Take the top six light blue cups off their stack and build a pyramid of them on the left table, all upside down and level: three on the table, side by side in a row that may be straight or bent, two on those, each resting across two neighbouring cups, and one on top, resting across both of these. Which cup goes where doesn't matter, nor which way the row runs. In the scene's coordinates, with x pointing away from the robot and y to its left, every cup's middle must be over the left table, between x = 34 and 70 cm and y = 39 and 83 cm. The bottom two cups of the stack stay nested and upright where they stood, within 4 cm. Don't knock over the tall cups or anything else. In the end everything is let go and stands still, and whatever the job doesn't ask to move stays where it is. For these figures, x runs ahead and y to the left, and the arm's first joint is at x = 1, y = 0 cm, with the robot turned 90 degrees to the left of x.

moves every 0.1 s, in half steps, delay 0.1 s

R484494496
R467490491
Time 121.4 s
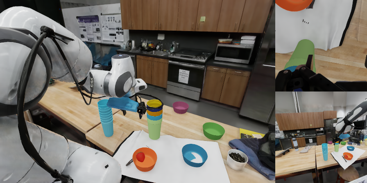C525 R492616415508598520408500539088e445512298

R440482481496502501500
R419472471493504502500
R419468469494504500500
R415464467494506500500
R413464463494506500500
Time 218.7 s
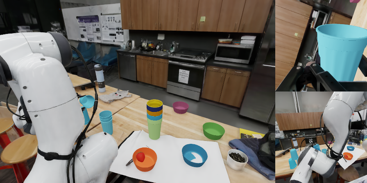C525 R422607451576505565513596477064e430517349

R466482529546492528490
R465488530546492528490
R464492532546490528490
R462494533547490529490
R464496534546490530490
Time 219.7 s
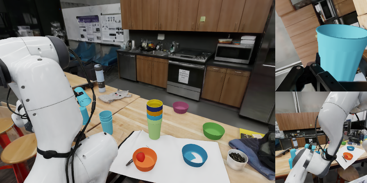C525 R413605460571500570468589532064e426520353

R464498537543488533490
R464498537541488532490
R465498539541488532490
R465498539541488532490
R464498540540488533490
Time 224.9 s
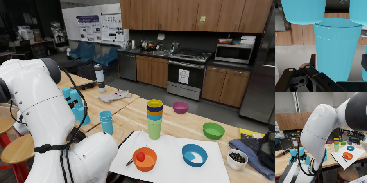C525 R389617477560492580420501560079e409538363

R466472411496504496510
R472470406490504490510
R486476414481506479507
R499480424473508471500
R513486438468508464500
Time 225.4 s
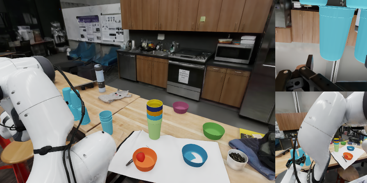C525 R381613462560492579422515561088e409534358

R523490445464508459500
R532496450463508458500
R538498453463508458500
R540500456463508458500
R540500456463506458500
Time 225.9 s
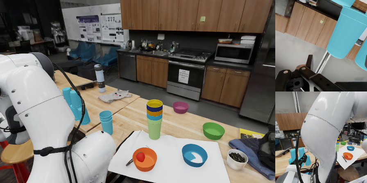C525 R384613457562494578432546557088e410531355

R540500456461506460500
R542500454463506461500
R542498457463506461500
R542500457461506460500
R542500457461506460500
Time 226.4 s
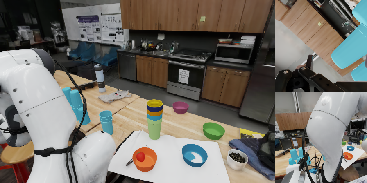C525 R390613452563495578450574545088e413528353

R540500458460506461500
R540500458460504461500
R540500458461504462500
R542502460461504462500
R542502460461504462500
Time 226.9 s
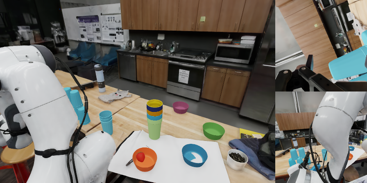C525 R397614446564497576477595523088e416525351

R540502461458504462500
R540502461458504462500
R540502461458504462500
R541504464458502465500
R541504464458502465500
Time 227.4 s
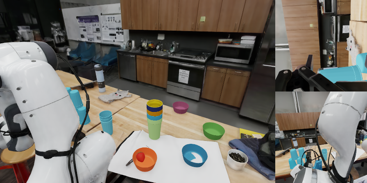C525 R402615441566498575505600499088e420522348

R541504464458502465500
R541504464458502465500
R541504464457502467500
R541506464457502467500
R542504465457502467500
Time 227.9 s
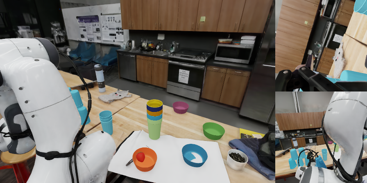C525 R408615436567500575530592474088e423519346

R541504467457502467500
R541504467457502467500
R541504467457502467500
R541504467459502468500
R542504465457500469500
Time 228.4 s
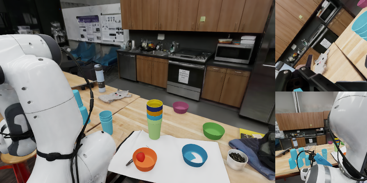C525 R413616431568501574549573453088e426517344

R542504465457500469500
R542504465457500469500
R542502468459500468500
R542504468459500468500
R542504471457500467500
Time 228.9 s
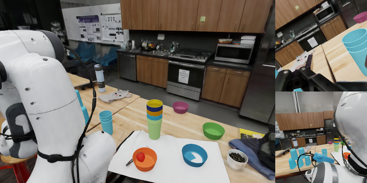C525 R420617426568504573565541436088e430515341

R543506473457500469500
R546506475457500469500
R553508479457500469500
R559510482460500469500
R561514492471500481500
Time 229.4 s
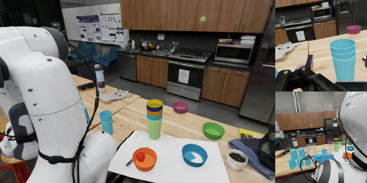C525 R428619423570506571571506430088e434513340

R555514501483500492500
R548512508490500499500
R540510511
R533508512
R523504508
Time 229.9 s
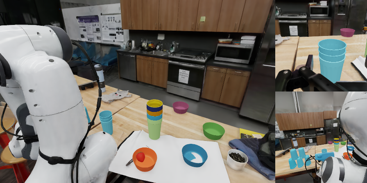C525 R435621423571507570570499429088e436513340

R519504510
R517504511
R520504514
R521506515
R519506512
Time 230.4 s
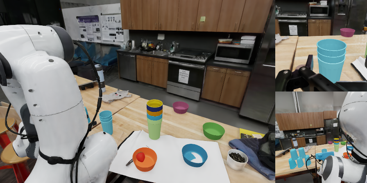C525 R437622425571507570571498429088e436513341

R514504508
R511504505
R509502506
R507502504
R507502504
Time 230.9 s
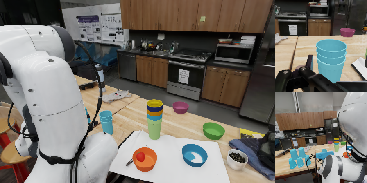C525 R438622426571508570571498429088e437513341

R509502503
R507500501
R504498499
hold
hold
